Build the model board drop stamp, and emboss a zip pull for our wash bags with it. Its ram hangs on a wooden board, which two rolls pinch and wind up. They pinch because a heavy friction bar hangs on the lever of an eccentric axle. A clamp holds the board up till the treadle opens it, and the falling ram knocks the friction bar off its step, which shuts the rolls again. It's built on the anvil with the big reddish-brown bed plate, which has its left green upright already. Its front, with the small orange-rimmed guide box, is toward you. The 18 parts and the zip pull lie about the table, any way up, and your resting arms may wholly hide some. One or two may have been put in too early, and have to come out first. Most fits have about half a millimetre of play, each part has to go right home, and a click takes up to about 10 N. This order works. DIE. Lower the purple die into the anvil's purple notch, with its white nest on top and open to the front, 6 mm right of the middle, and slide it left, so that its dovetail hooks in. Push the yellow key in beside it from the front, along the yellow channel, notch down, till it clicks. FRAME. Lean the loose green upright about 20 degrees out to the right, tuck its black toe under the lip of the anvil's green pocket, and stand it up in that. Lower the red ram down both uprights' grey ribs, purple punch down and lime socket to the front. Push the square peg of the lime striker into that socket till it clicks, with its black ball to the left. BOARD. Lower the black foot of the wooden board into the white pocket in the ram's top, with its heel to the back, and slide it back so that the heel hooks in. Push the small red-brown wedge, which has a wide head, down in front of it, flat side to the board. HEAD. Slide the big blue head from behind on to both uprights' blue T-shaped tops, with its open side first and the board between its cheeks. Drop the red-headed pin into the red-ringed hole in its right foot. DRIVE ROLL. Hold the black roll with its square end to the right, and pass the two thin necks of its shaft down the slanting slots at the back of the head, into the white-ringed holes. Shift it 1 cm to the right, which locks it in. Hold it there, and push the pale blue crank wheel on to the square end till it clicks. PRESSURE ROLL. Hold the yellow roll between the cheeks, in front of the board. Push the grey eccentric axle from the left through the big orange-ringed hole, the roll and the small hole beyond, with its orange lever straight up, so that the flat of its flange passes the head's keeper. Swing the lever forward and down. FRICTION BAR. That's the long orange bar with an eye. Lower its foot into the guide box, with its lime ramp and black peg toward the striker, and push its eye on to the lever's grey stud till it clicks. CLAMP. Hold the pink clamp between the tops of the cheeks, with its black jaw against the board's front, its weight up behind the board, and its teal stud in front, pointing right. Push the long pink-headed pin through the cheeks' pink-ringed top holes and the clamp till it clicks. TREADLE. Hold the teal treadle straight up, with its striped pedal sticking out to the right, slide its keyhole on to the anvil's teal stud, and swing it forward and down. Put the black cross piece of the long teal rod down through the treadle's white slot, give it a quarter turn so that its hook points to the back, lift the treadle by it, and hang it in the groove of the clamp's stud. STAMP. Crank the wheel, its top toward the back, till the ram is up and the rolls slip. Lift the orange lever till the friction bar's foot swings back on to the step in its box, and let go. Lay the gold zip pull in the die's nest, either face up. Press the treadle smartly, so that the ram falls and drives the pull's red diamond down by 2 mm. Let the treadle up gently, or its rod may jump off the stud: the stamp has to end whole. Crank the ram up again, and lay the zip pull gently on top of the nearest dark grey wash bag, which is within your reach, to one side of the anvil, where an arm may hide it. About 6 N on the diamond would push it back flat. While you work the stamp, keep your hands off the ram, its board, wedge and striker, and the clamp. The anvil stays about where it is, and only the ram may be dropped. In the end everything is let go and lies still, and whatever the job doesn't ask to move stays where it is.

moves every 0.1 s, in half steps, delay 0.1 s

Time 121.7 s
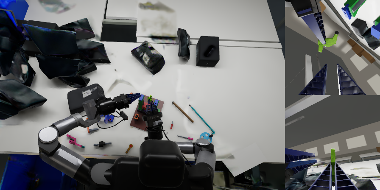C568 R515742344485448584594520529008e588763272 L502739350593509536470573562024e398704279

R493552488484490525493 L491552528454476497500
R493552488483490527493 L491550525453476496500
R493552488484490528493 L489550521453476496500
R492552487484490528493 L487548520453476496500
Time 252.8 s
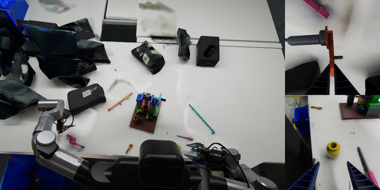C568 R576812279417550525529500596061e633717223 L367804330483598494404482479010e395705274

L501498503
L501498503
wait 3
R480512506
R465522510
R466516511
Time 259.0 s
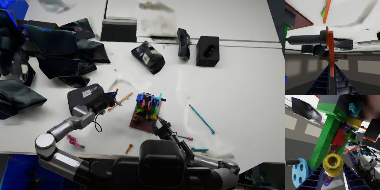C568 R521785330454517587426547452040e615756244 L462780370552553567420503561010e394711272

R461468505540504457490 L548466496524502485491
R459468504539504454490 L540462486526496486491
R459466504538504456490 L537456476529492485491
R460464503538506456490e454534501 L529454459529488485491
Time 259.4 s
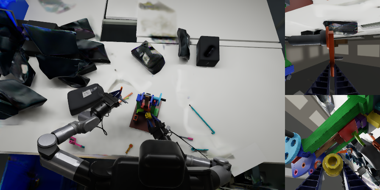C568 R513779331461505592447580473040e607762247 L470771370556532577420498559010e394715272

R460466500537508455490e451534499 L521448449526484486491
R463464505537510455490 L513446437523478486491
R462460507537510455490 L507436435525474488491
R479446510535514458490 L515436440521474485491
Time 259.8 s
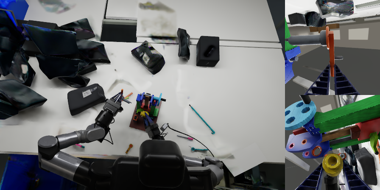C568 R506772332466492594477597500040e598768249 L472758360545510589411494546010e393718270

R497436515534518462490 L524434449518476483491
R506444516526516474490 L531444470513482484491
R509456515517514485490e482510495 L537456491509490487491e550486585
R508472513509510489490e487508491 L535466501507496493491
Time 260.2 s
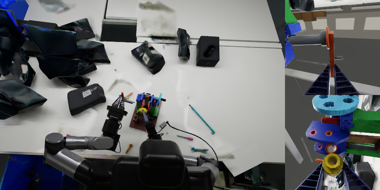C568 R505761335472480594503598521040e593770252 L476746353529495595404499529010e397723275

R506484509506506494490 L529478502
R502490504 L513490502
R502494501 L508494498
R502496501 L504500498
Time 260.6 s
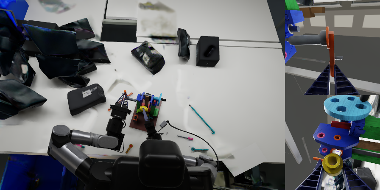C568 R505759336475478594507597525040e591771251 L480743354528492596404500528010e402721284

hold
R502496501
R502496501
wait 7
R501500506
R505500510499498502490
R504500512
R503502509
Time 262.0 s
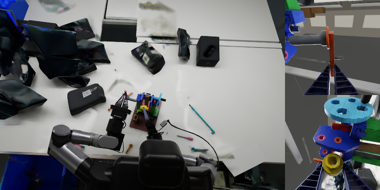C568 R506758337475477594507597525040e591771251 L480743354528492596404500528010e402721284

R500500507
R502502508
R502504508
R502504508
